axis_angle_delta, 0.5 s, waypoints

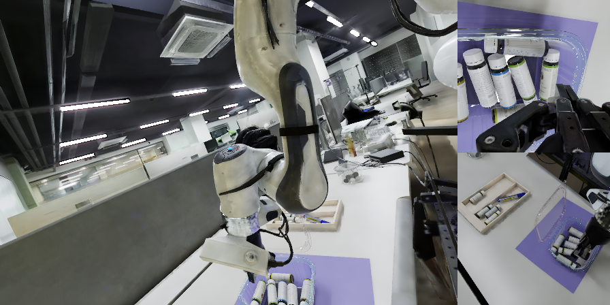R 512 186 88, 33 -5 -94, 91 28 30, 0. Camera 138 466 434, 71 -70 -6, -67 -64 -38

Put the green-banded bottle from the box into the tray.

position: 1.7 -0.3 -5.0; rotation: -0.64 -0.33 -0.69 0.8
